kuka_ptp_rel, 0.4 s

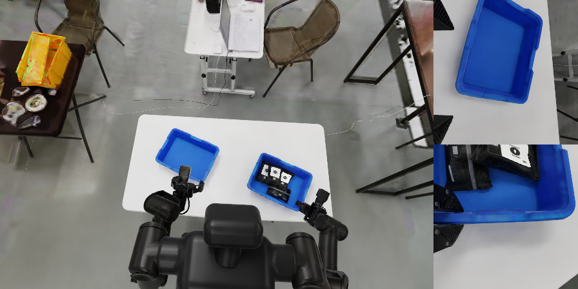R joints 17 -26 -18 -95 -56 54 -13, 287 -423 53, 38 2 -93, -40 -90 -18, 17. L joints 14 7 -2 -146 30 89 22, 342 174 237, 57 -7 -82, -13 -99 -1, 104. Camera 23 33 1507, 37 2 -93, 6 -100 1

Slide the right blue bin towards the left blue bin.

R: PTP_REL {A1 2.27, A2 2.50, A3 -0.29, A4 -5.03, A5 -0.52, A6 0.90, A7 -3.94}
R: GRIP(0.0)
